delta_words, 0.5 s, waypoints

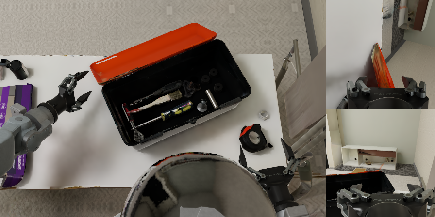R 239 961 274, -15 28 95, 99 -3 16, 101. L -237 1173 530, 52 44 73, -1 -86 52, 77. Camera 1269, 0 94 35, 100 0 0

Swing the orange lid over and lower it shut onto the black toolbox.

L right 3 down 6 away 7 tipnear 2 ccw 3 tipright 3 open 1
